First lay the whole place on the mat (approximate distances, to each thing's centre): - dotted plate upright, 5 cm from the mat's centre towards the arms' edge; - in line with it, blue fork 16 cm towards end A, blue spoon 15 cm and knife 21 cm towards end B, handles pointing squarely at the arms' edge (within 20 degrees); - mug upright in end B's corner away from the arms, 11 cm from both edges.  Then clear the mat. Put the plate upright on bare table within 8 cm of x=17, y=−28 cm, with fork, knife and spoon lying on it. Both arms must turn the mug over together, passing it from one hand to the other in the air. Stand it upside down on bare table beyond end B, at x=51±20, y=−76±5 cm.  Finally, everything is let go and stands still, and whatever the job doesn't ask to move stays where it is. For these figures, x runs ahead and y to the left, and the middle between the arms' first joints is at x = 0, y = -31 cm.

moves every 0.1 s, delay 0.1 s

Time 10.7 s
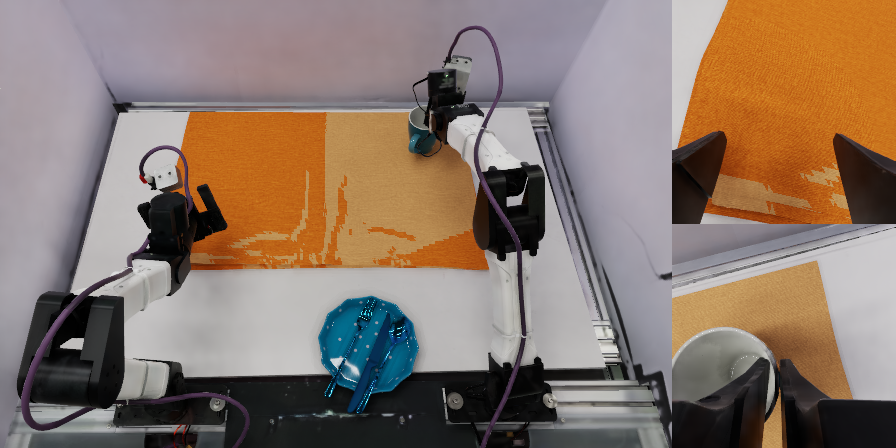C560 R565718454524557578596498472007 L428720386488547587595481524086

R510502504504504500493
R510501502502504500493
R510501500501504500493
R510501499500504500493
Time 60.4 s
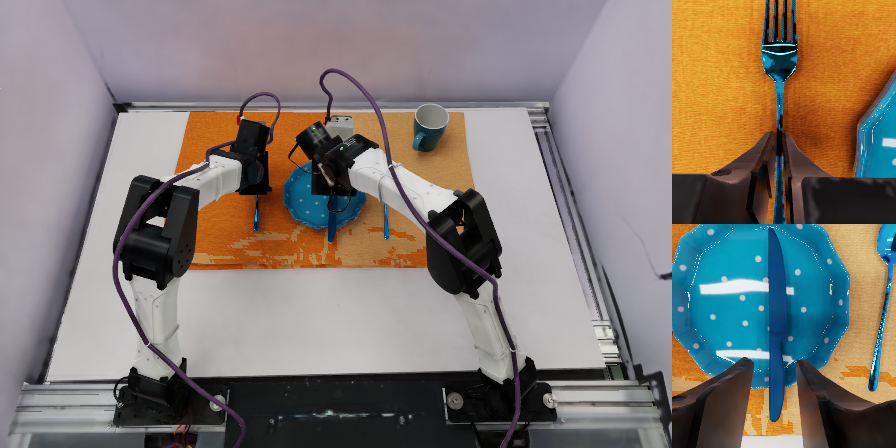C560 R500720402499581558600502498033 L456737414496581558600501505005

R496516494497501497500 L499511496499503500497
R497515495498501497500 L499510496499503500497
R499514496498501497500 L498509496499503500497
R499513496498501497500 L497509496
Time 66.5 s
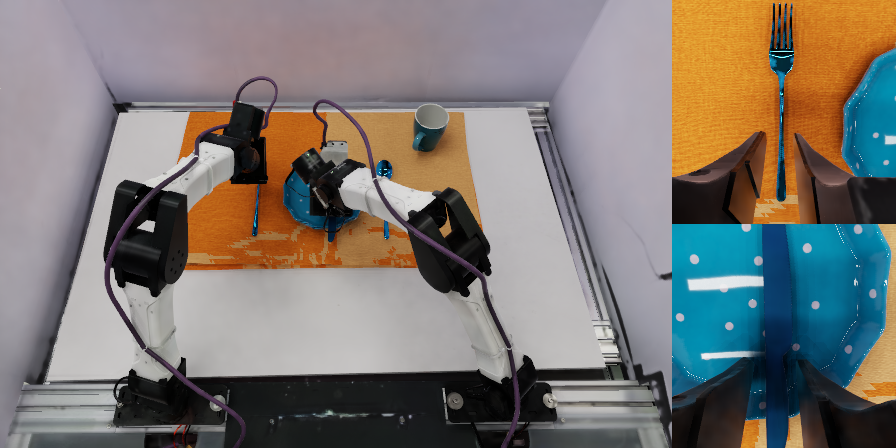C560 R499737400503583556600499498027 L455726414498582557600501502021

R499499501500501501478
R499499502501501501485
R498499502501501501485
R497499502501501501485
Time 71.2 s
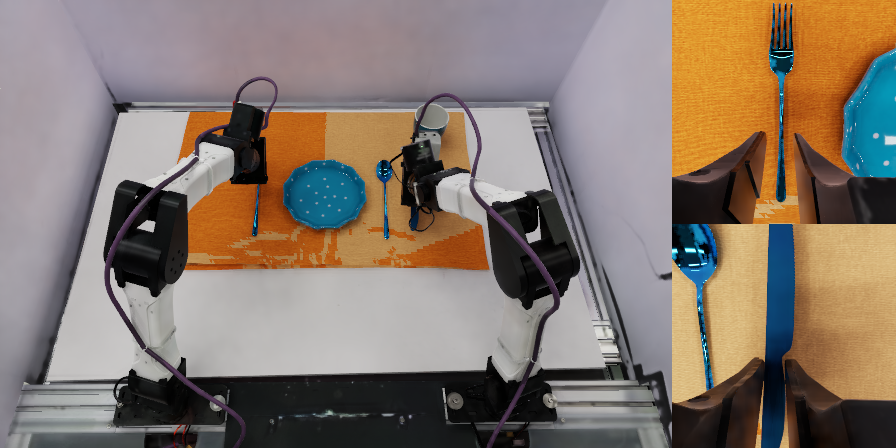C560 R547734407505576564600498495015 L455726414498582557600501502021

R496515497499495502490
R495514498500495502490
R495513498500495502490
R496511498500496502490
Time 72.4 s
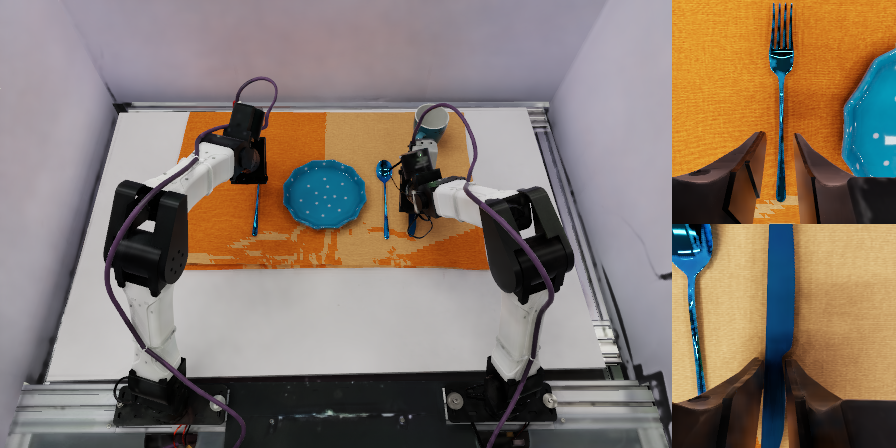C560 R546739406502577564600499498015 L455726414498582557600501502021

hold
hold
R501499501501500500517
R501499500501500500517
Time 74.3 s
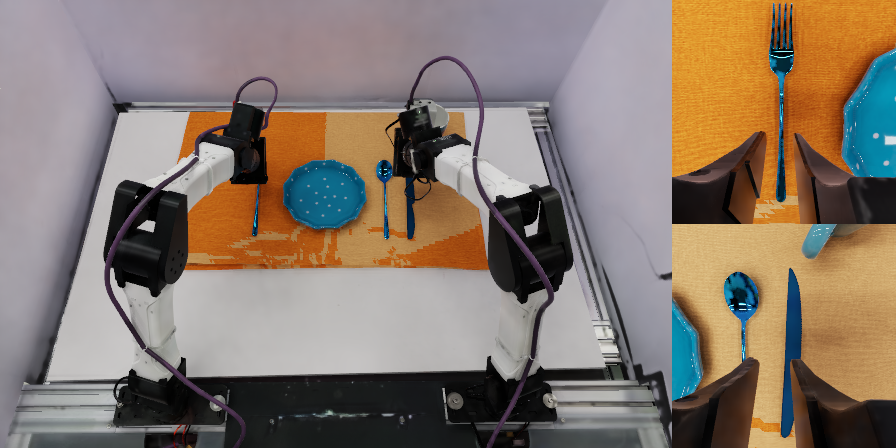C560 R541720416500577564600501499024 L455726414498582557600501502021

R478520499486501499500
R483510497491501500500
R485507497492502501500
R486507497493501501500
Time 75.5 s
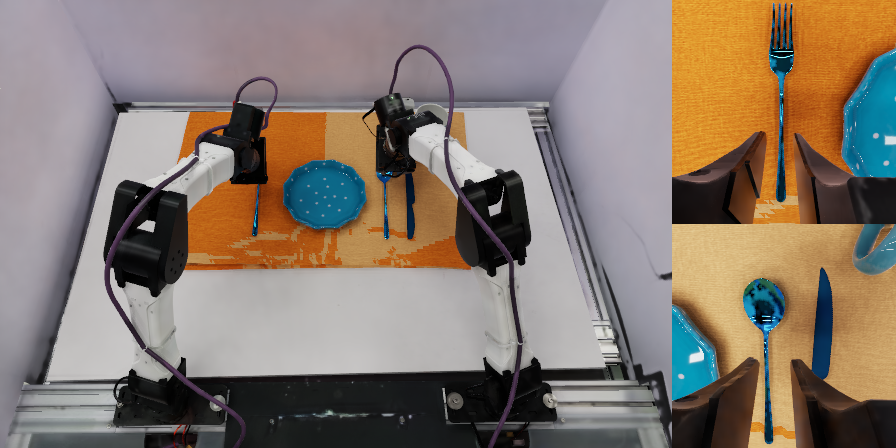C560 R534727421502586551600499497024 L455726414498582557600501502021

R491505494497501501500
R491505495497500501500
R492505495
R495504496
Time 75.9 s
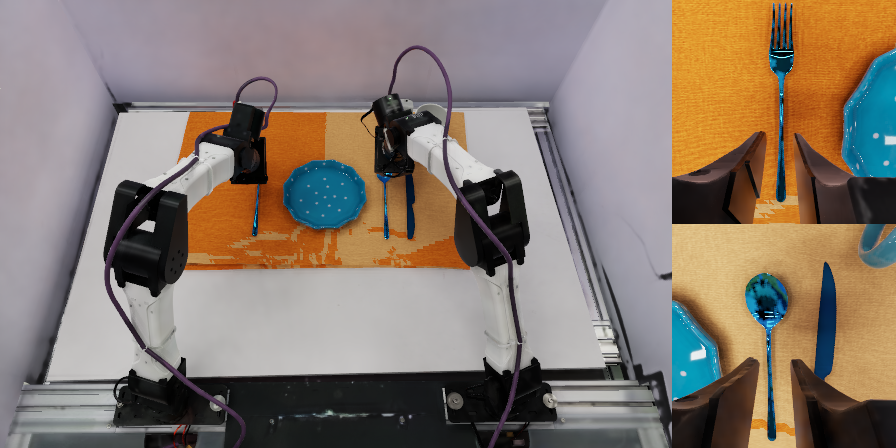C560 R532727420502587550600499497024 L455726414498582557600501502021

R498502498
hold
hold
hold
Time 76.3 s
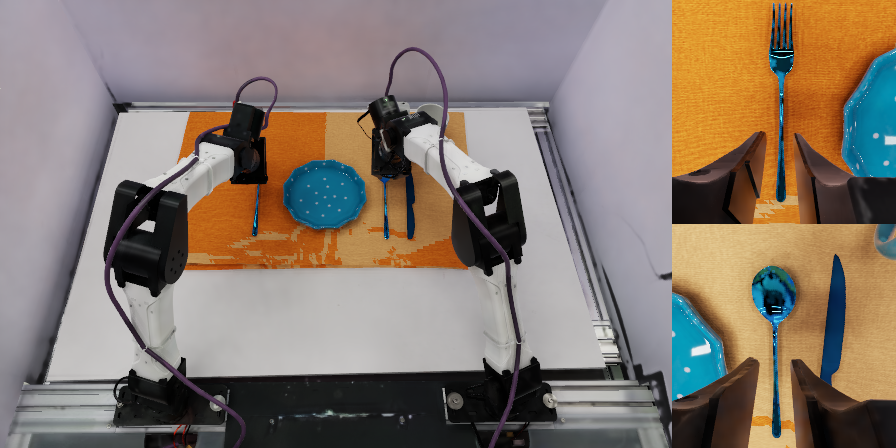C560 R531728419502588548600500497024 L455726414498582557600501502021

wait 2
R501510499 L500507501499500500500
R500521498 L500513501497500500500
R500527497 L500522502495500500500
R500528497 L500528502494499500500
R499521500 L500531503493499500500
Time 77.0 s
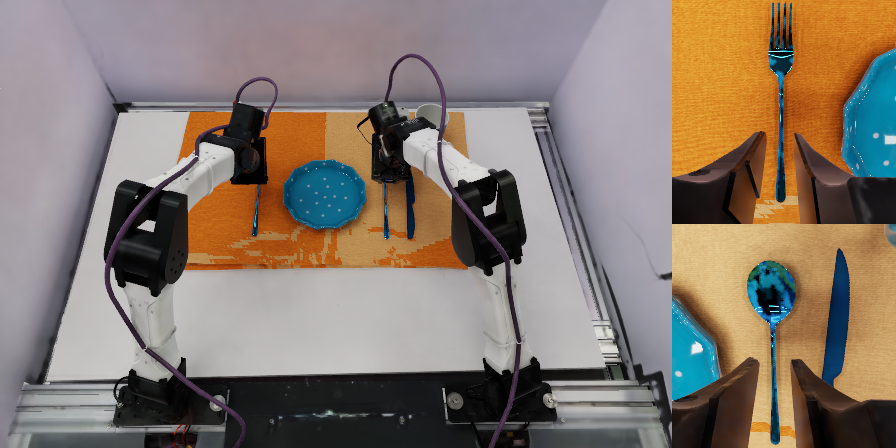C560 R532733418502588547600499497024 L455727413498583556600501502021

R498516502 L500528504494499500500
R498514501502499500500 L499521505495499500500
R498513500 L499516506497499500500
R499512499 L499513506
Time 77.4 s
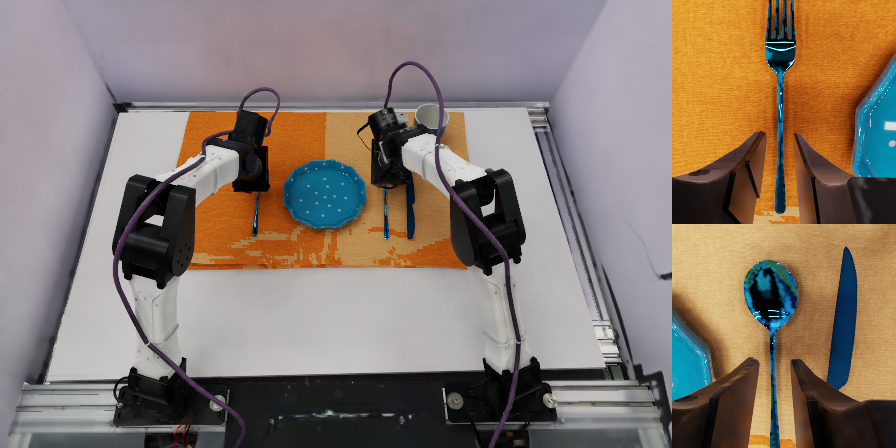C560 R531736418502588548600500497024 L455734413498586552600501502021

R499512499 L499514504497499500500
R499512498 L500515505496500500500
R499512497 L500515505496500500500
R499511497 L499515504496500500500
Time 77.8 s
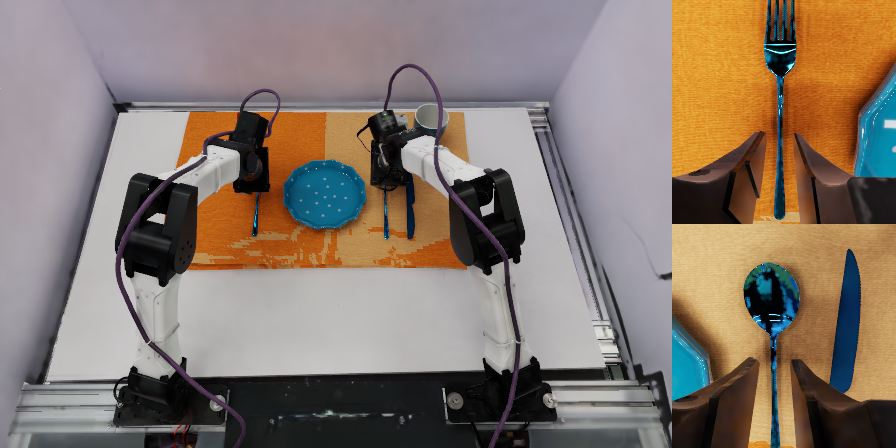C560 R531738418501587549600500497024 L455736414498586551600501502021

R499509497 L498515501496499500500
R499508498 L498513501496499500500
R499507497 L499511501497499500500
R499507497 L499510502497500500500
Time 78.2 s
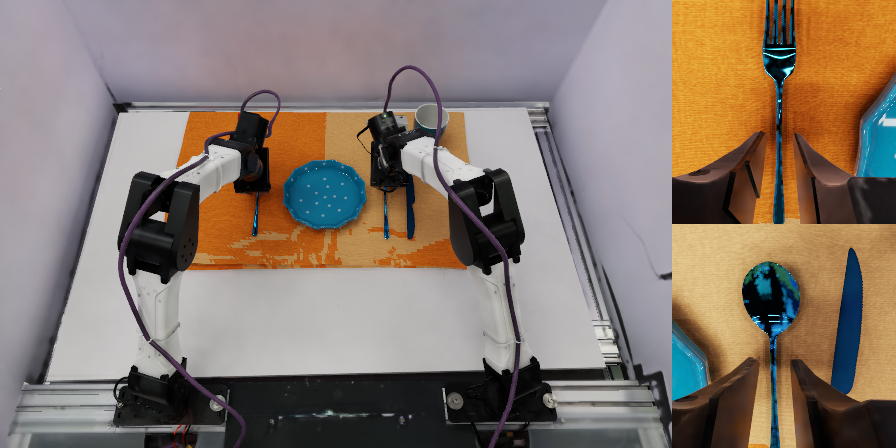C560 R531738418501587549600500497024 L455738414498587550600501502021

R500506497 L499509501
R500503499 L499509502
L499509502
L498508501
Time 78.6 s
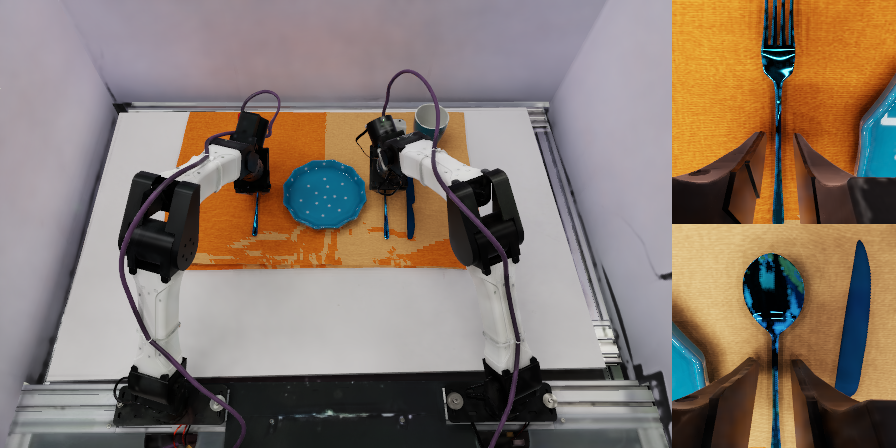C560 R531740417501588548600500498024 L455738414498587549600501502021

L499506499
L499502499
hold
hold
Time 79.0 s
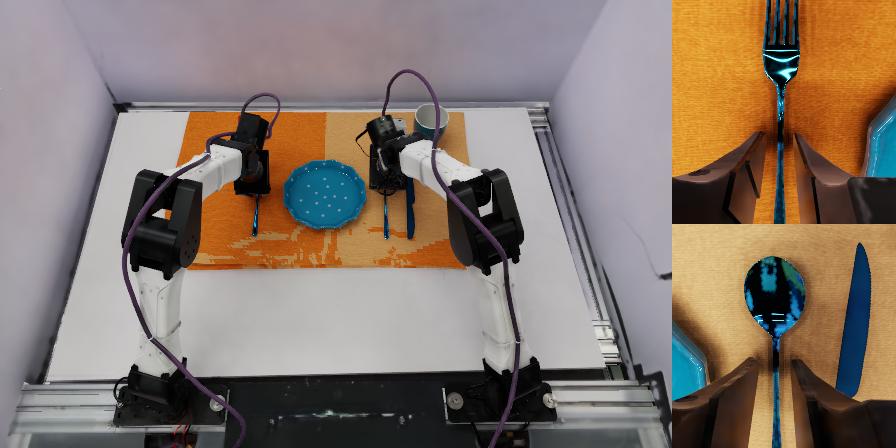C560 R531740418501587549600500498024 L455740414498588547600501503021

hold
hold
hold
R501500500500500500475 L500500500500500501479
R501500500500500500475 L500500500500500501479
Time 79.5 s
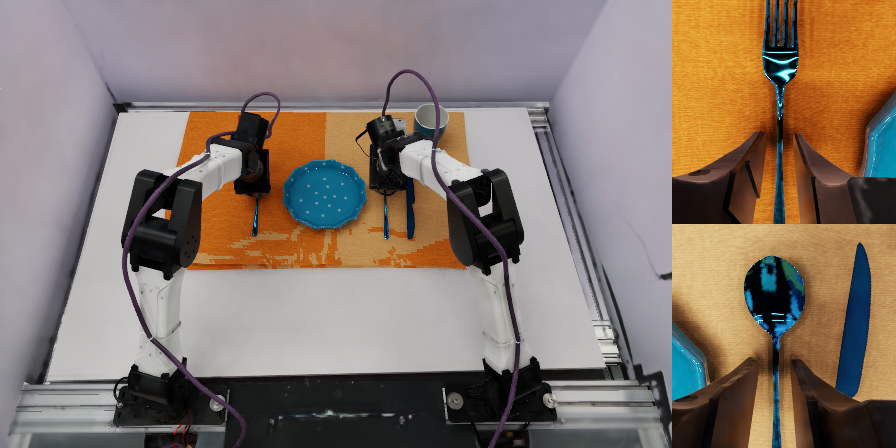C560 R531740418501587549600500498015 L455740414498588547600501503014

R501500500500500500485 L500500500500500500487
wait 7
R501492500
R501484500
R500469500
R500455500
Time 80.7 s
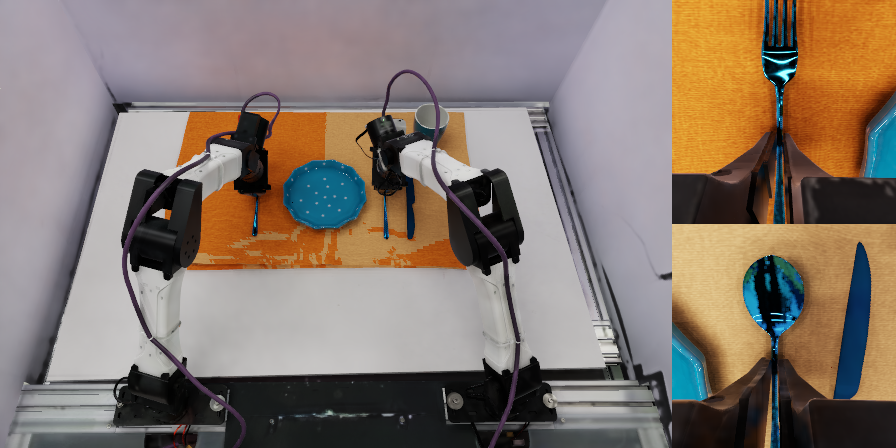C560 R531740417501588548600499498004 L455740414498588547600501503004

R493437500500500502496
R486424500500500504496
R472437495498500508496
R460458488495500510496
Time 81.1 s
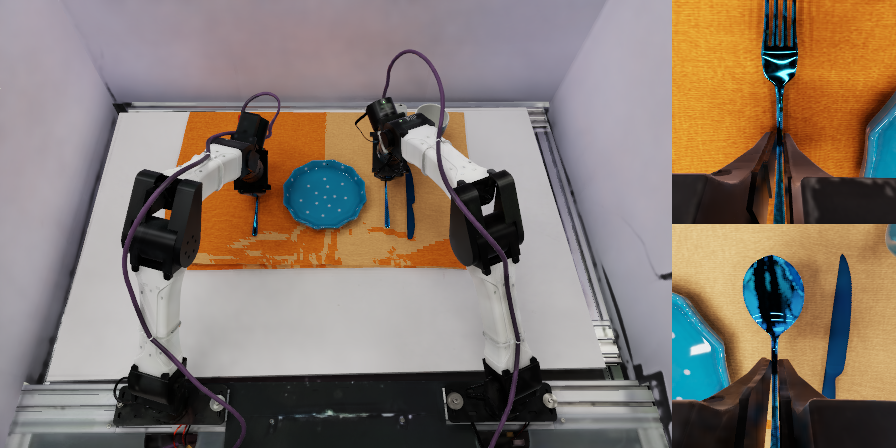C560 R529726420501587549600500498004 L455740414498588547600501503004

R452486479490500512496
R449509476487500512496
R449519477486501513496
R455516481489502513496
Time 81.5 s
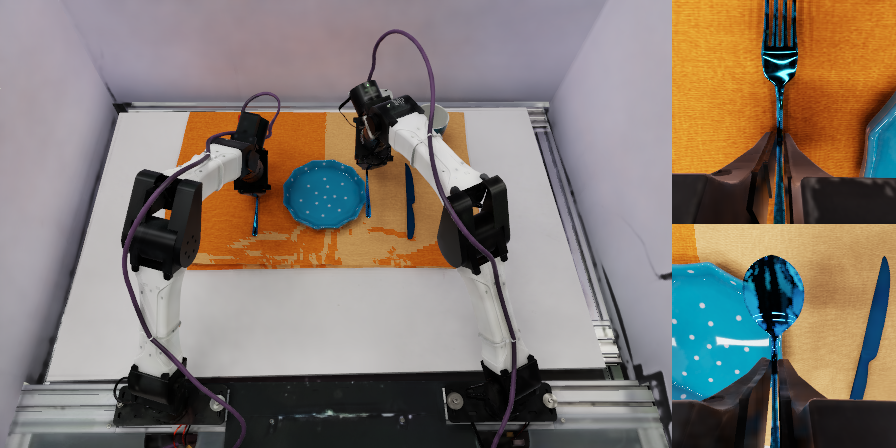C560 R517720417493589546600508500004 L455740414498588547600501503004

R465515487493503512496
R474513492496503510496
R481514496498503508496
R485514499499502507496
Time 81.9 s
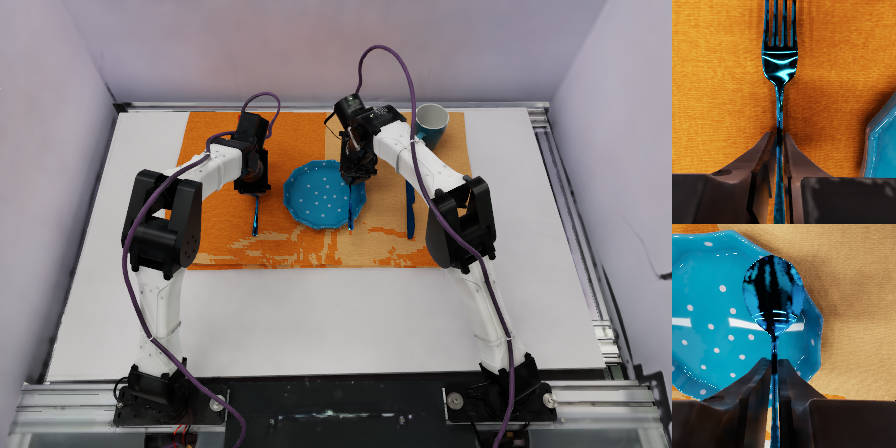C560 R509728413488592538599514499004 L455740414498588547600501503004

R486508500500502507496
R486506500500501506496
R487504501500501506496
R488504501500501505496
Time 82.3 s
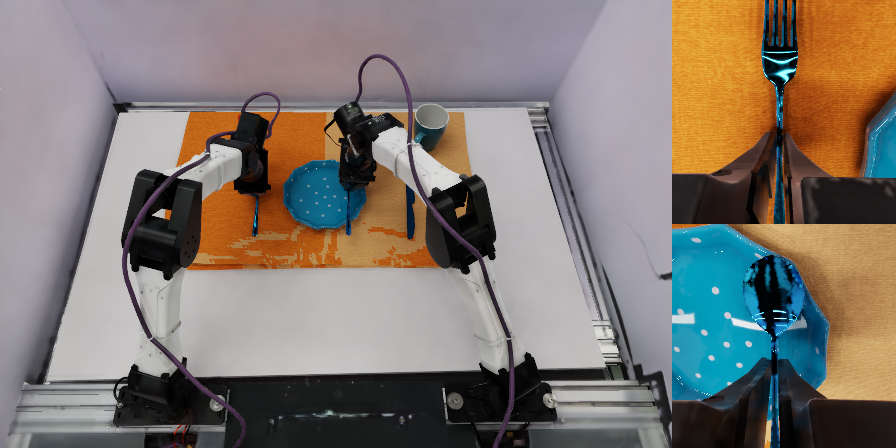C560 R508732413486592538599516497004 L455740414498588547600501503004

R489507500500501505496
R490509499499501504496
R490510498499501504496
R489506499500501504496
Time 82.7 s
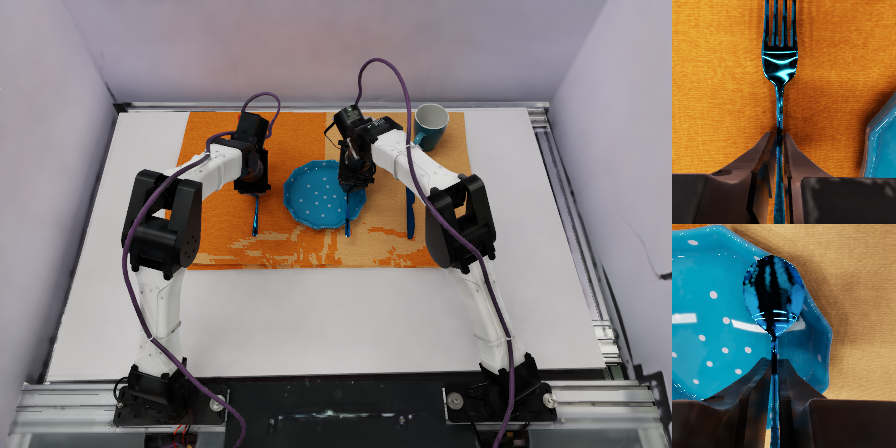C560 R508735413486592538599516498004 L455740414498588547600501503004

R490503499500501504496
R491501499500501504496
R493499499499501504496
R493499499499502504496
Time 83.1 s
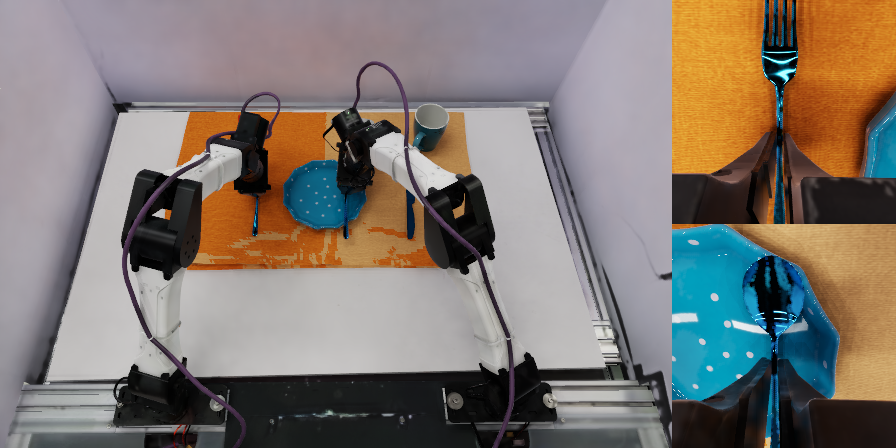C560 R507736413485591538598517498004 L455740414498588547600501503004

R494498499499502503496
R494498499499502503496
R494498499499501503496
R495498499
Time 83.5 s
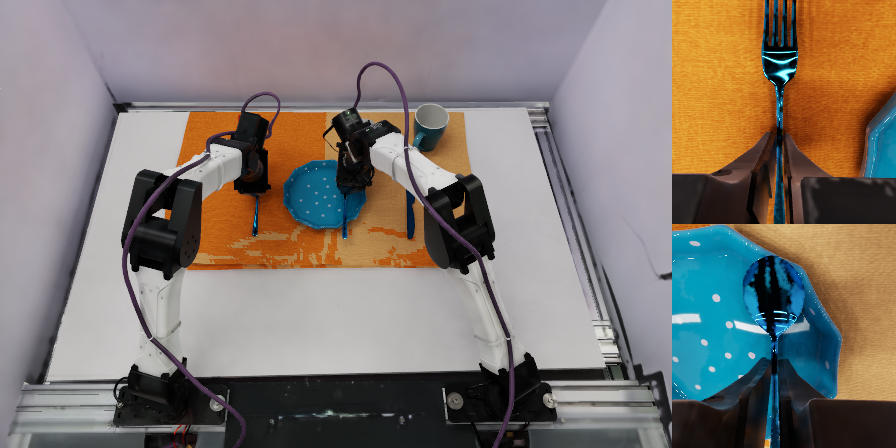C560 R506736413484591538598518497004 L455740414498588547600501503004

R496498499
R497499500
R498499500
R499499501
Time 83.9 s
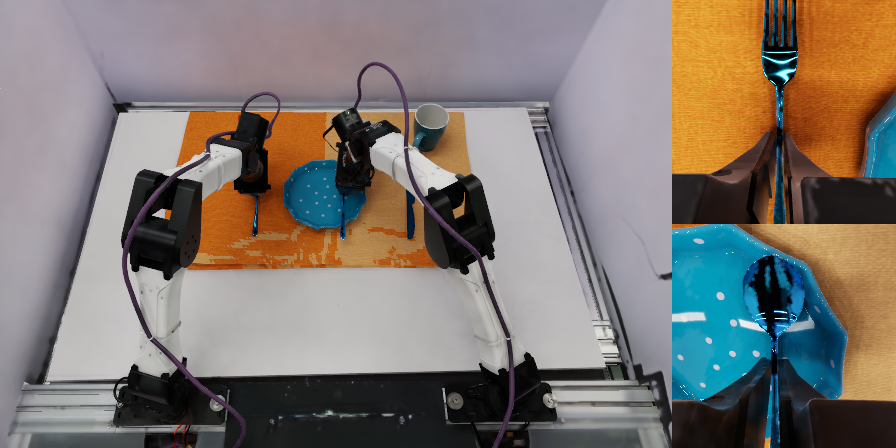C560 R506736413483591537598520496004 L455740414498588547600501503004

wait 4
R499498501
R499498501
R500498501
hold
hold
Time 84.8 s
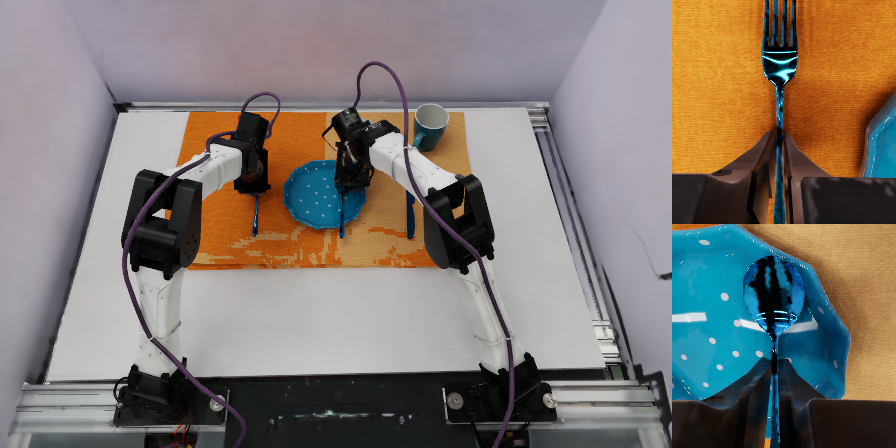C560 R505736413482591538598520497004 L455740414498588547600501503004

hold
R501500500500500500518
R501500500500500500518
R501500500500500500516
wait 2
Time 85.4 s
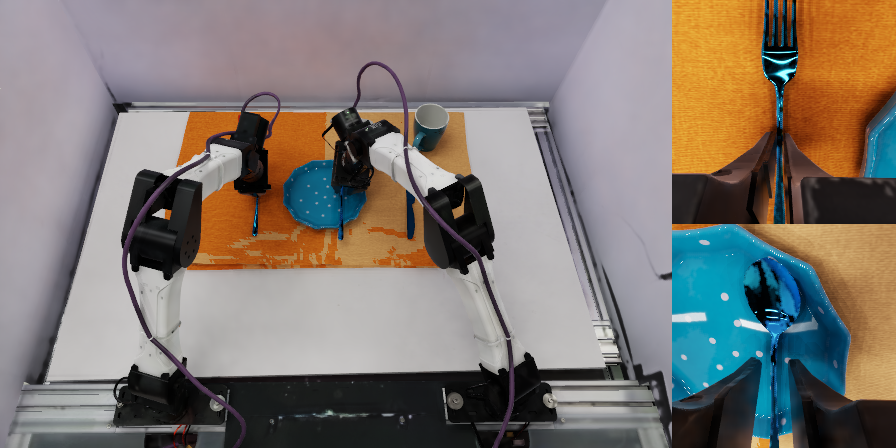C560 R505736413482591538598520497021 L455740414498588547600501503004

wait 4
R501491500 L500492499
R501482500 L500484499
R501464499 L500468500
R502448500 L500452500
R516454496501500497500 L510443499
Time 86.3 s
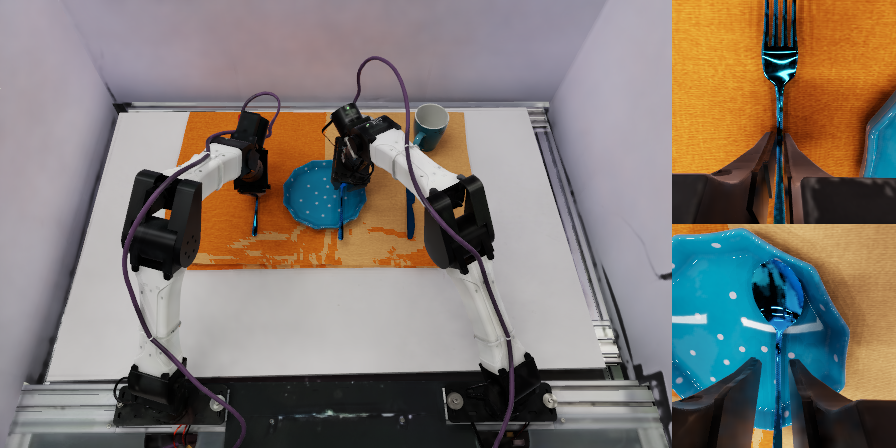C560 R504728414481590540598522497021 L455738414498589546600501503004

R532470489500500494500 L520440496499500499497
R544490482497500491500 L525444491
R551491485500500490512 L536458486496500497497
R554484495505501491512 L543476481494500497497
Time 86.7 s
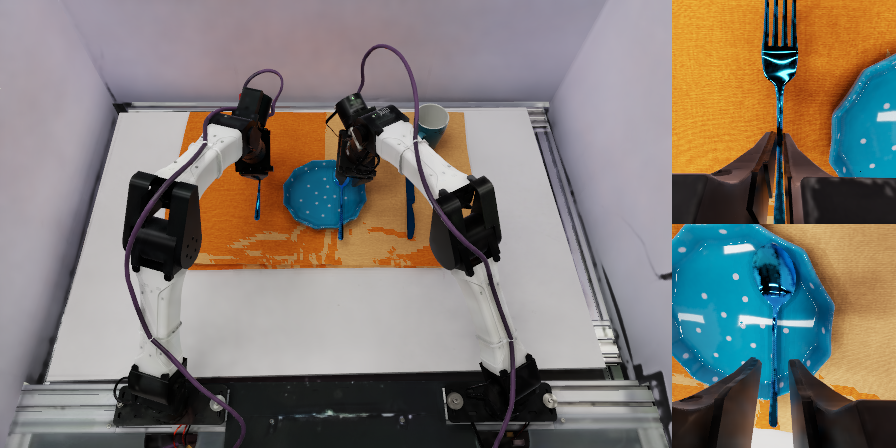C560 R509725410484592537598518498023 L459725417499588548600500502004

R554483499508501492508 L546490478491499498497
R539482505509500494500 L534498482492499499497
R538485505510500494500 L534506483491498499497
R540487505510499494500 L533510482491498499497
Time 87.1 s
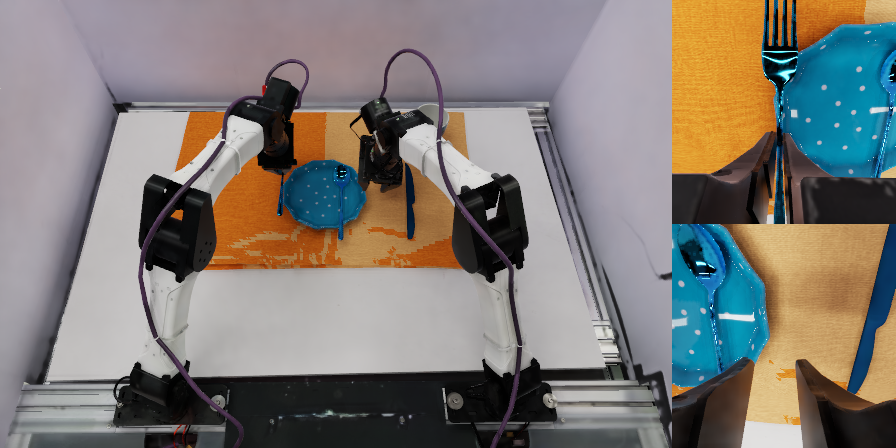C560 R524724408491592539599511498033 L474720414503589545600497500004

R547491500509500492500 L539507485492498498497
R552489502510500492500 L535513486493498498497
R549489505511500492500 L527519486494499499497
R542490505510500493500 L515522488495498500497
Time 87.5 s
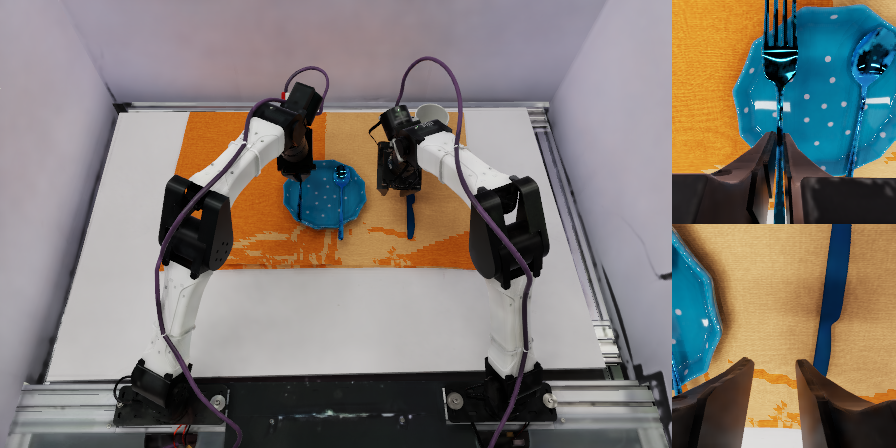C560 R537727405496591541600505498033 L484724412505591541600495500004

R529489507509500495500 L507517492496498500497
R519495507508500496500 L505517494497498500497
R513499506507500497500 L505517495
R512502505505500497500 L506517495
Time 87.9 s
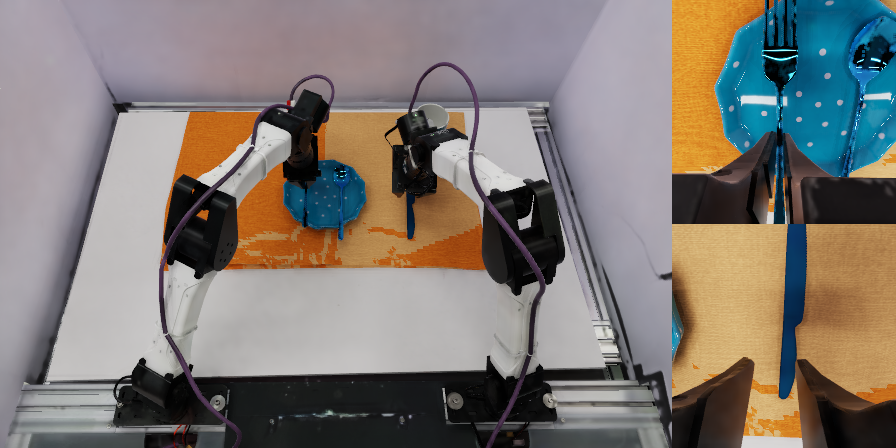C560 R542728405499590544600502499033 L485727411504592539600495502004

R511500505505501498500 L506517495
R511496507505501498500 L506513496
R511495506505501498500 L506513496
R510493505504501498500 L506513495
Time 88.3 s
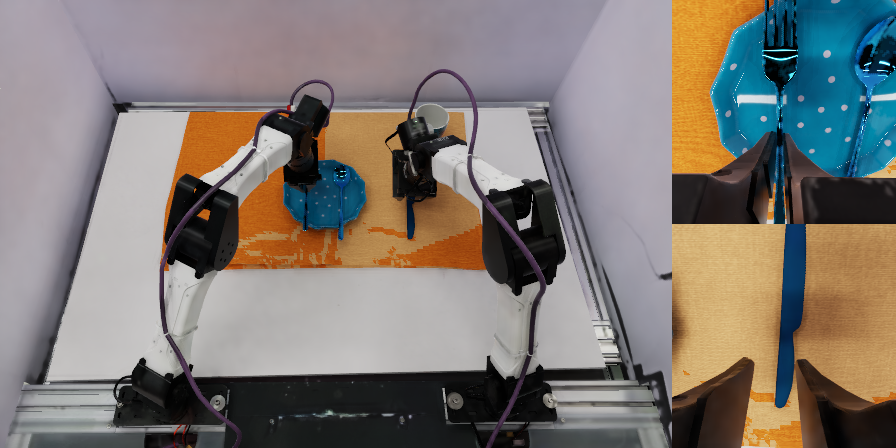C560 R543731406499589546600501501033 L485730411504592539600494502004

R510492504504502498500 L505514495
R509492503503502498500 L505515494
R510492503503502498500 L505514495
R510492502503502498500 L506511495
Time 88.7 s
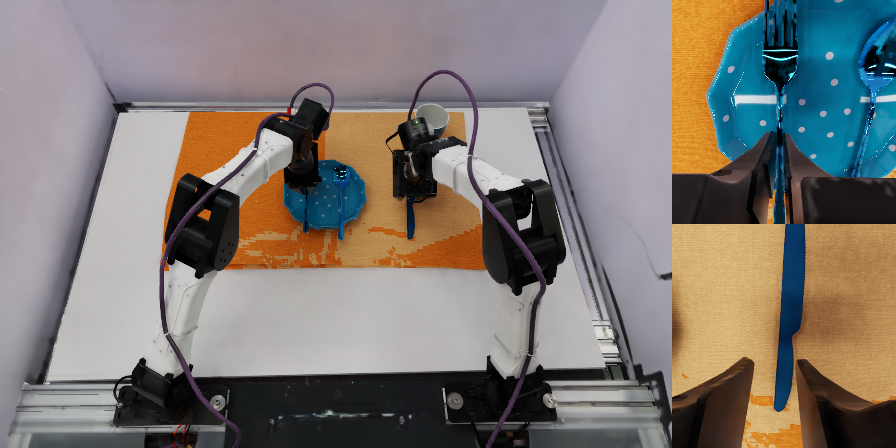C560 R543731406499589546600501501033 L485733411504592538600494503004

R509492502503502498500 L506509495
R506492502 L505507495
R502493502 L505507494
R500497501 L504507494
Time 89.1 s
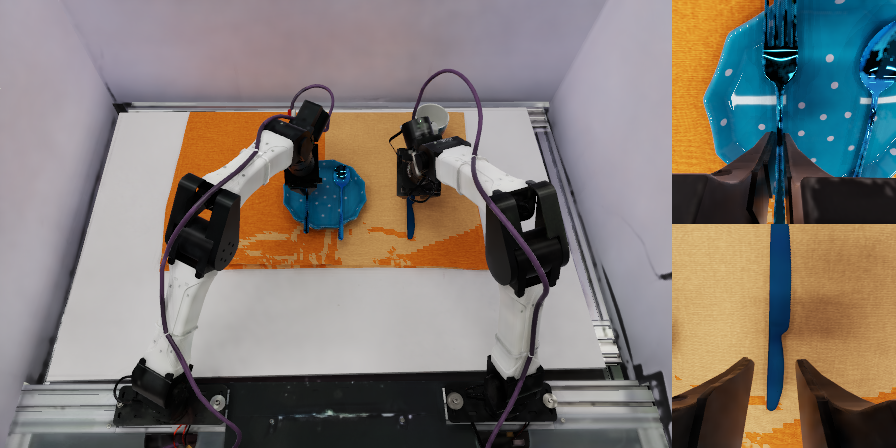C560 R545729407501587549600499499033 L485733411504592539600494502004

L504506494
L504506495
R499502500 L503505496
L500503497
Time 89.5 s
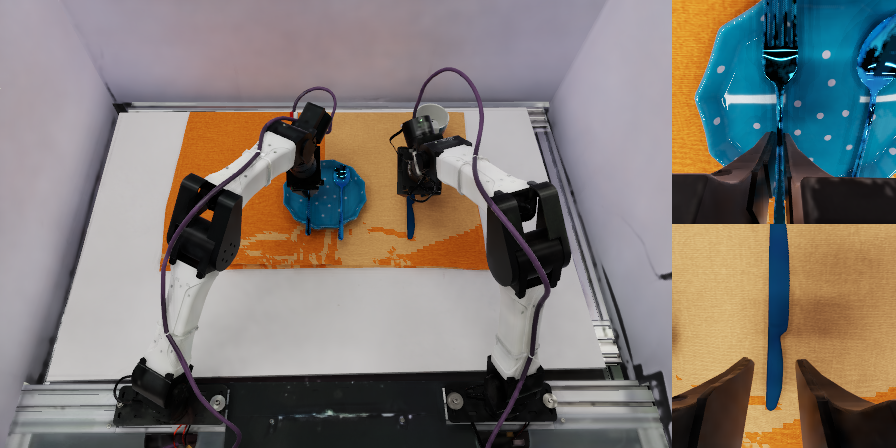C560 R545729407501587549600499499033 L486735410504592538600494502004

hold
L498499500
L499498500
L499498501
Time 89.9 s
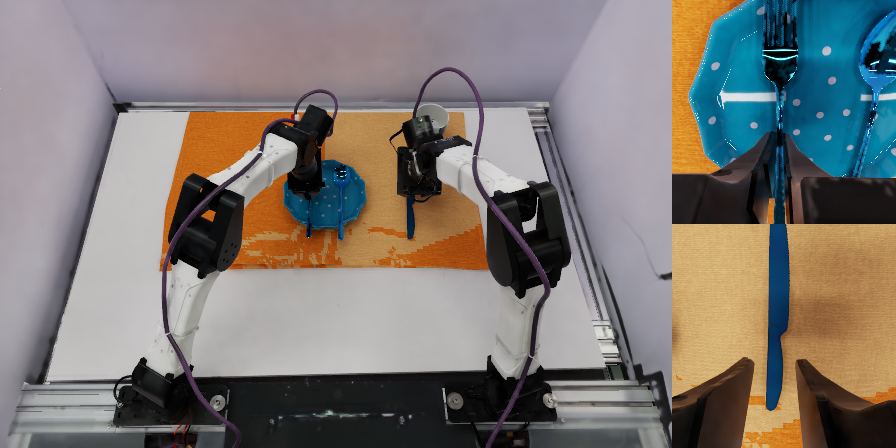C560 R545729407501587549600499499033 L486736409504593537600495502004

L499498500
L499498500
L499498501
L499498501
L499498500
L499498500
L499498500
L499498500
L499498501
L499498501
L499498501
L500498502
L500498501
R499511500499501501500 L500498501500500500518
R499522499499503501500 L500498501500500500518
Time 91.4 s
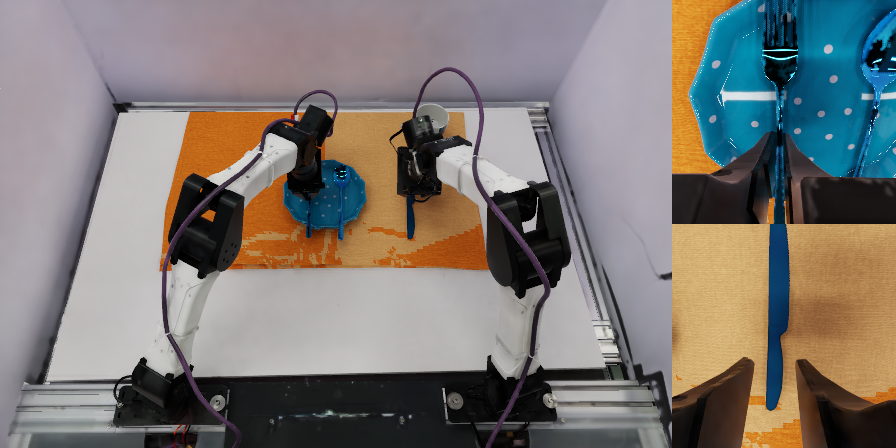C560 R545729407501587549600499499033 L486736409504593537600495503005

R499529499499504500500 L500498501500500500516
R500533497499504500500 L501498501
R501529496499505500500 L501491501
R502522498500505500500 L501483500
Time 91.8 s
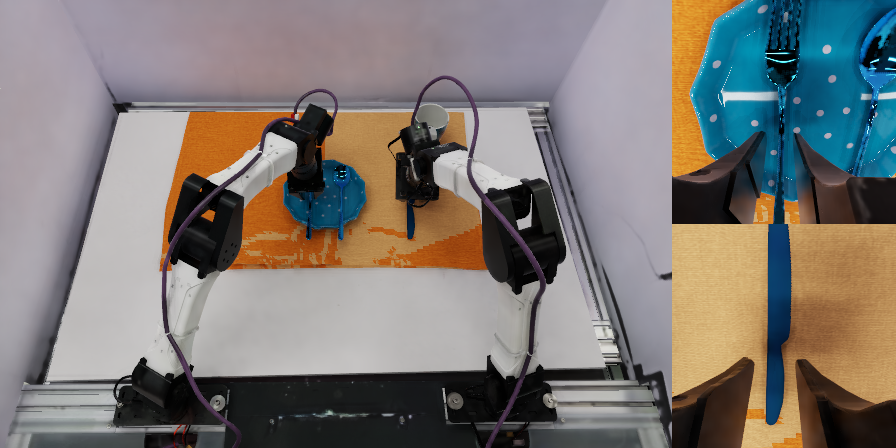C560 R545736407502588548600499498033 L486735409504593537600495503021

R502516500501505500500 L500469500
R502513500501505500500 L498462499
R502512498500505500500 L497467496499500500500
R502510497499504500500 L486474493498500494500
